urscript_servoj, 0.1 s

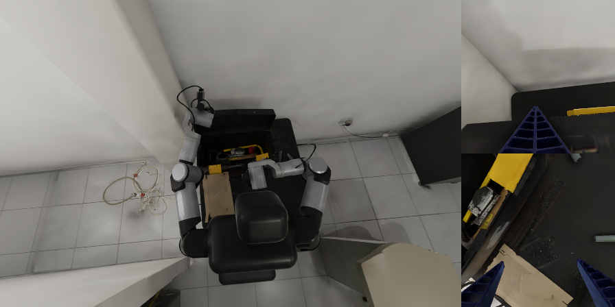R joints -82 -46 66 -125 -68 97 54, 325 -79 253, 30 -9 -95, -72 -67 -16, 94. L joints -96 32 -43 -31 53 65 72, 705 166 401, 68 -3 -73, -6 -100 -1, 0. Camera 49 56 1369, 35 -1 -94, -9 -100 -2
servoj([-1.4373, -0.8106, 1.1496, -2.1818, -1.1911, 1.6879, 0.9394]) # right
rq_move(23) # right
servoj([-1.6727, 0.5575, -0.7447, -0.5486, 0.9320, 1.1291, 1.2517]) # left
rq_move(255) # left

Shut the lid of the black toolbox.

servoj([-1.4709, -0.8276, 1.1893, -2.2041, -1.2107, 1.6554, 0.9645]) # right
rq_move(20) # right
servoj([-1.7140, 0.5565, -0.7338, -0.5225, 0.9707, 1.2420, 1.2801]) # left
